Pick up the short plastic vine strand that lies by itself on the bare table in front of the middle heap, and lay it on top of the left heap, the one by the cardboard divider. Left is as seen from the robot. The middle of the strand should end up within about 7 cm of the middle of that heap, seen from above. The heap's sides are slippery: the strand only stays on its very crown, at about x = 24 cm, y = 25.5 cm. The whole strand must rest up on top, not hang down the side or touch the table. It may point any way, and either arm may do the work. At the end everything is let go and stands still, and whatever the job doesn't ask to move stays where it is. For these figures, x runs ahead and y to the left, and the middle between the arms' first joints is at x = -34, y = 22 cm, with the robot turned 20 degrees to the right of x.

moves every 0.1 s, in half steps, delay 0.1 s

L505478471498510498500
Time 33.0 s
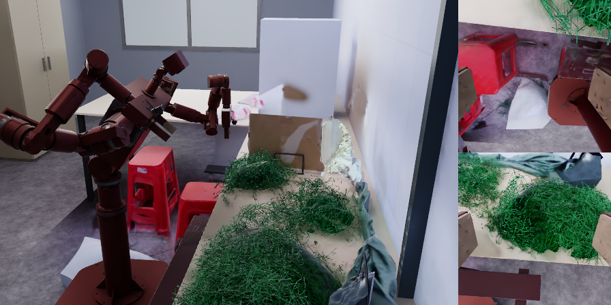C520 R451597563575565490489497401074e363586520 L494670786502600500492500400074e474650823

R500494500 L509456439495520494500
R500494500 L510448408493528493500e550440462
L508448390493532491500e550430460
L503456383493532491477
L498464377491532491477
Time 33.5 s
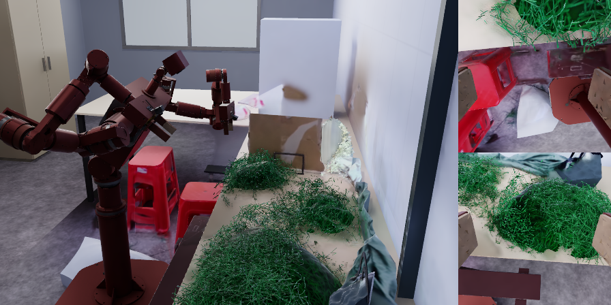C520 R451597563575565490489497401074e363586520 L496657764508600494467497406059e483640813

L496474374491534491492e532462426
L496482372493534491500e526464427
L494492372493532493500
L492498370491532493500
L490508370491534491500
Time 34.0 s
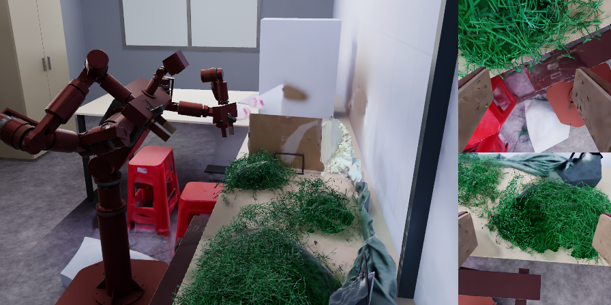C520 R451597563576565490489497401074e363586520 L495654731512598484439495421052e490633793

L488516373491534491500
L488526375493532493500
L488532375493532493500
L489544381491532493500
L489554384491532493500
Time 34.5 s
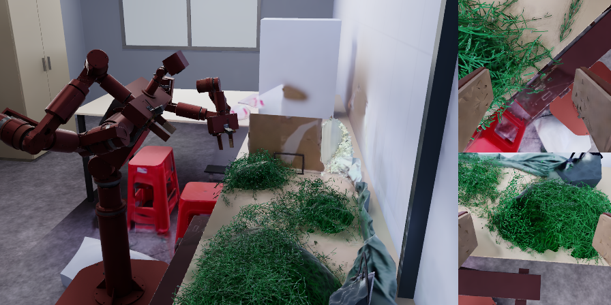C520 R451597563576565490489497401074e363586520 L493661699513596474417497445052e489635775

L490568392493532493500
L489578399493532493500
L490590415493528493500
L492596428493524495500e482534486
L494586450496512498500e485526494
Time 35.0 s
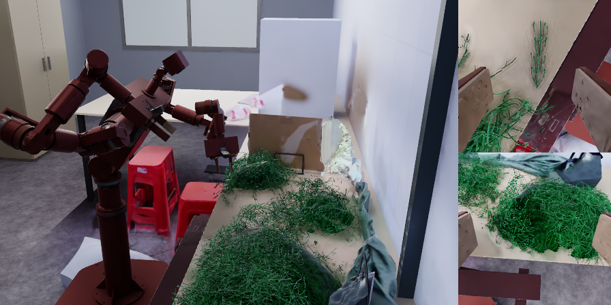C520 R451597563576565490489497401074e363586520 L491683675511593465404501471052e484642766

L497572470
L496540484
L495510492
L497498494
L498498496
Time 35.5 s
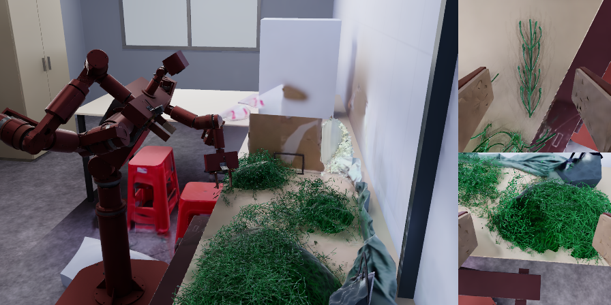C520 R451597563576565490489497401074e363586520 L491692672511593465404501472052e482647765

L498500496
L500500496
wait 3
L505518487
L509534477500502500500
L506544479
L504548485500502502500
L503546492500502502491e498506502
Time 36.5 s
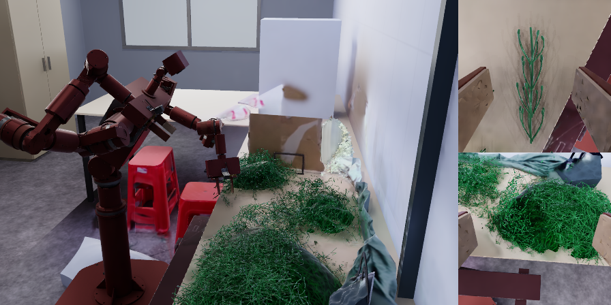C520 R451597563576565490489497401074e363586520 L492700667510593465404500473052e480649763

L500538498500500500491e501504508
L500526500
L502516500
L500510500
L500506500
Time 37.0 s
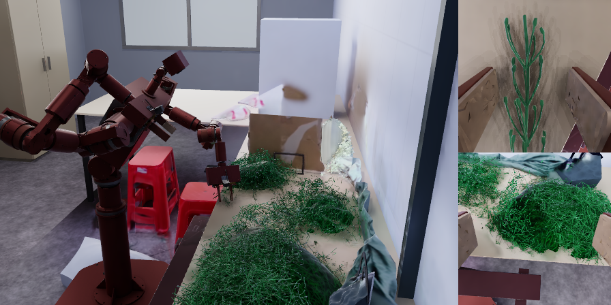C520 R451597563576565490489497401074e363586520 L492706666510593464404500473043e480650763

L500502500500502500460
L500502502500502500460e507492505
L500502502500500500481e507492505
L500500502500500500481
L500500500500500500481
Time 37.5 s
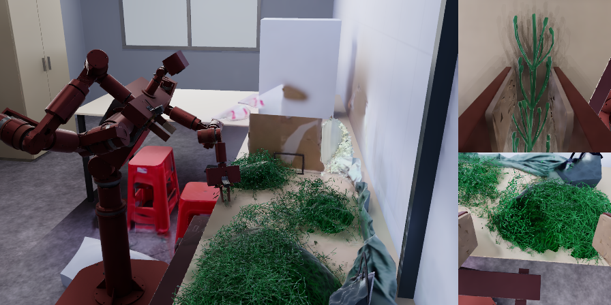C520 R451597563576565490489497401074e363586520 L492706666510593464403500474020e480649763

L500488500
L500476500
L500452500
L502430500
L502452500
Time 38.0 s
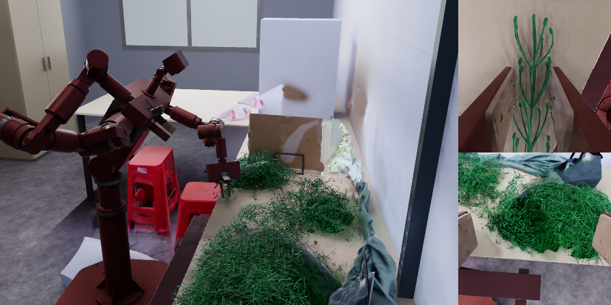C520 R451597563576565490489497401074e363586520 L493698667510593465403500474020e481646763

L500486500e508482503
hold
hold
hold
hold
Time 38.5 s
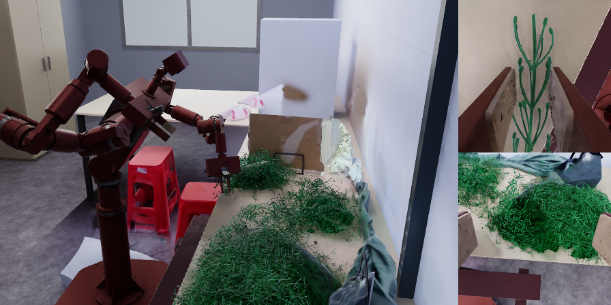C520 R451597563576565490489497401074e363586520 L492696667510593464403500474020e484641763

L507460507500498500490
L514422517
L528402533500486500490
L536398548500476500490
L547408563500474498490
L556418572500474498490
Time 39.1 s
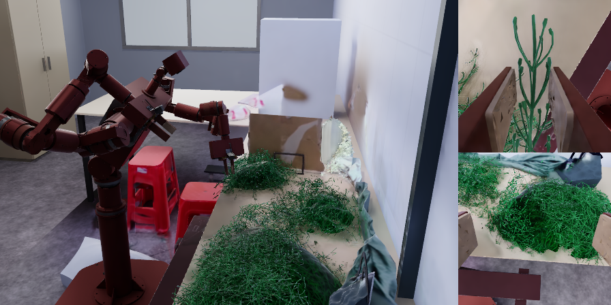C520 R451597563576565490489497401074e363586520 L500673677515593466408500460020e488631769

L563432581500472500490e521456560
L566442587500472500490e517462564
L569452593500474498490
L571462595500474498490
L573476597500472500490
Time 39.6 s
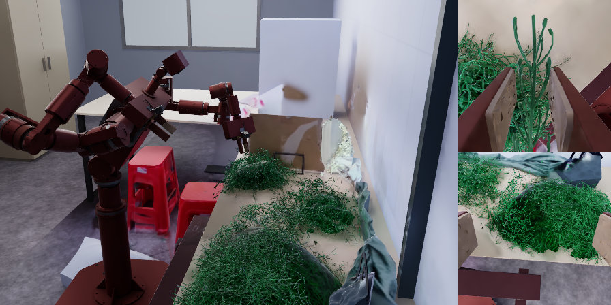C520 R451597563576565490489497401074e363586520 L517658700523593471421500439020e492623784

L573484598500472500490
L574500600500472500490
L574512600500472500490
L564536589500480500490
L557558578500488500490
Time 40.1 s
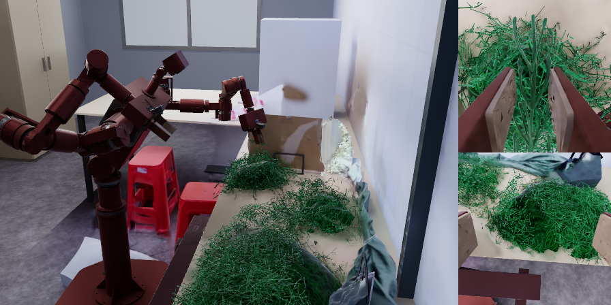C520 R451597563576565490489497401074e363586520 L535660725529593477437500422020e491625800

L536570548
L517572524
L505552508
L500532502
L500518500
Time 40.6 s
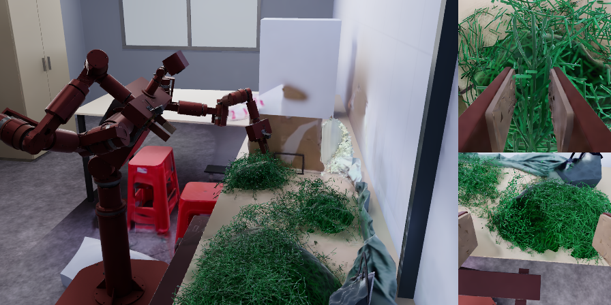C520 R451597563576565490489497401074e363586520 L541674732530593478440500420020e488633807

L500510500
L500504500
hold
hold
hold
L500500500500500500521
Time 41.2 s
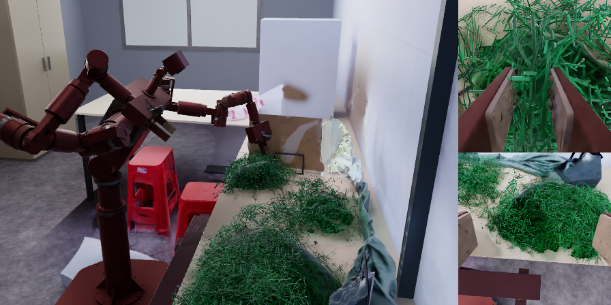C520 R451597563576565490489497401074e363586520 L541676732530593478440500420020e487634807

L500500500500500500521
L500500500500502500511
hold
hold
hold
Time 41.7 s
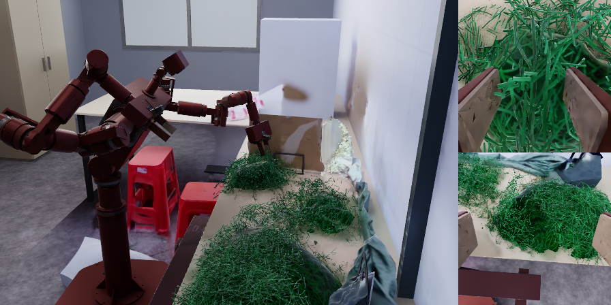C520 R451597563576565490489497401074e363586520 L541676732530593478439500421040e488633807

L500486500
L500472500
L500442500
L500418498
L502412498
L502418500
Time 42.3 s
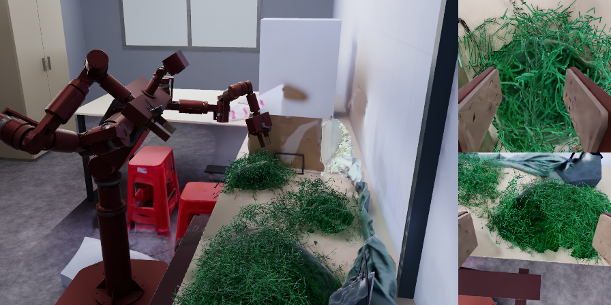C520 R451597563576565490489497401074e363586520 L541661733530593478439500421040e489626806

L500454500
L500486498
hold
hold
hold
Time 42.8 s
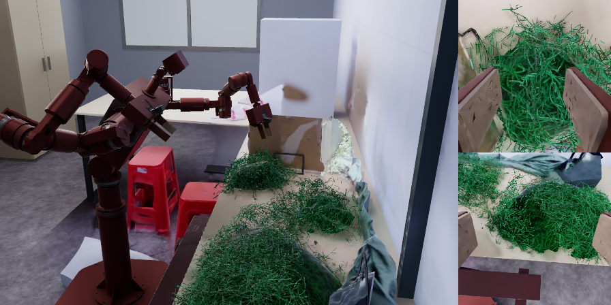C520 R451597563576565490489497401074e363586520 L541654732530593477439500421040e490621804

hold
hold
hold
hold
hold
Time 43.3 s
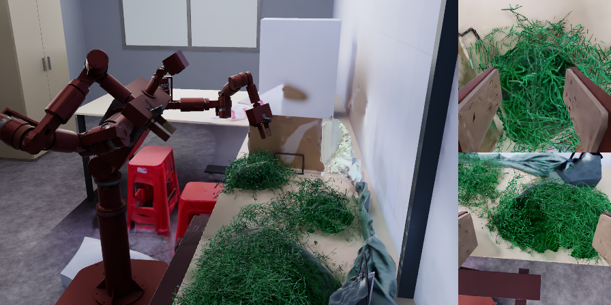C520 R451597563576565490489497401074e363586520 L541654732530593477439500421040e490621804

hold
hold
hold
hold
hold
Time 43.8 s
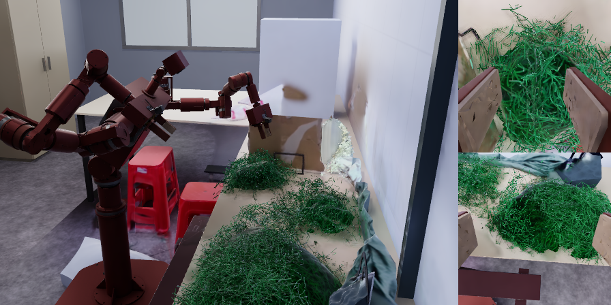C520 R451597563576565490489497401074e363586520 L541654732530593477439500421040e490621804

done
